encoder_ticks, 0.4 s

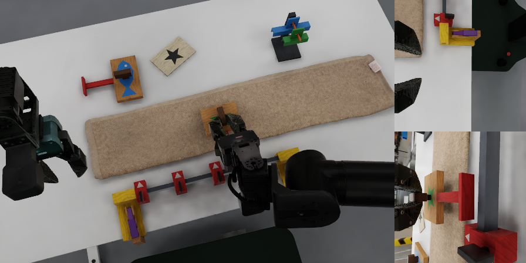R joints -42 -41 80 -114 101 -6 71, 466 -81 71, 77 0 -63, -3 100 -3, 14. L joints -84 51 -96 -78 -5 -62 -82, 388 271 142, -24 0 -97, -3 100 0, 41. Camera 170 50 856, 33 -8 -94, -23 -97 0
1575,1581,2964,754,3201,1980,2855,14,1090,2630,957,1164,1996,1341,1116,41

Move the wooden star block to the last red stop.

1584,1584,2968,750,3197,1985,2858,0,1090,2630,957,1164,1996,1341,1116,42
